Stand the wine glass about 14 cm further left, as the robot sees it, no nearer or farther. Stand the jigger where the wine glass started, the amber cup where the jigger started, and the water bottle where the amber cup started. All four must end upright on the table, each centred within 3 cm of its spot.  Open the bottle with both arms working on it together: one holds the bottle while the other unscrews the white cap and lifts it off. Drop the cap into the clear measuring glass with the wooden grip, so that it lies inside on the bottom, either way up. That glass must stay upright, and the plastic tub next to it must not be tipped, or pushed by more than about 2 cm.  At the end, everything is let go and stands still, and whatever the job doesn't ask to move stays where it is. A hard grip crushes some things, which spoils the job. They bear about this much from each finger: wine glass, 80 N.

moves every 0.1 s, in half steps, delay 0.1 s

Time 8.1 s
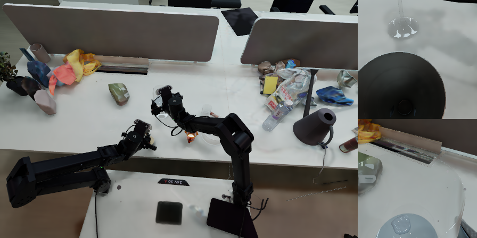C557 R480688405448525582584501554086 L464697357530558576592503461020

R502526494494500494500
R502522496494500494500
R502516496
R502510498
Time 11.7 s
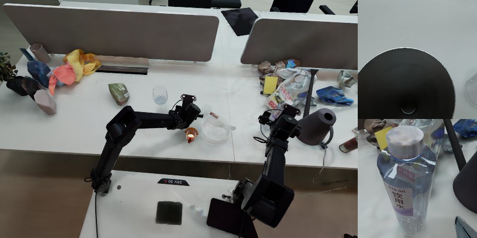C557 R621680367547541578585501448087 L512705400509558581599503487047

R500490504
R500494502
R500496502
hold
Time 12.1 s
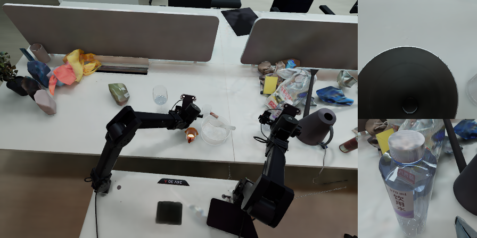C557 R621679367547540579586501449087 L512705400509558581599503487047

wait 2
L497490486
L497482474
L493466444
L490460422498502500500
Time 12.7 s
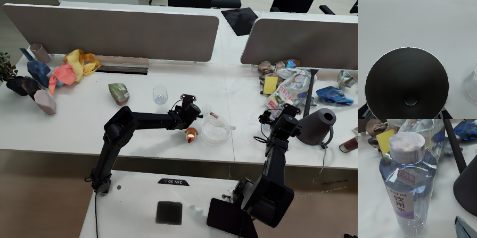C557 R621679367547540579586501449087 L511701396509558581599504486047

L496466396498512500540
L502480382500520500540
L509504371500530500527
L515512373500534498509
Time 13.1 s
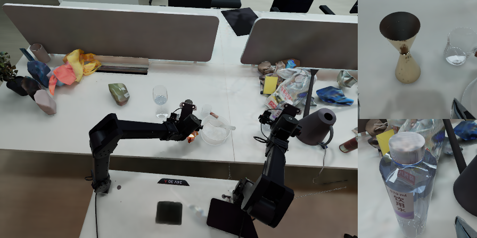C557 R621679367547540579586501449087 L511695377517558580597504476082

L514524393496530498500
L511532409492524500500
L503536438492514502500
L498534456492508502500
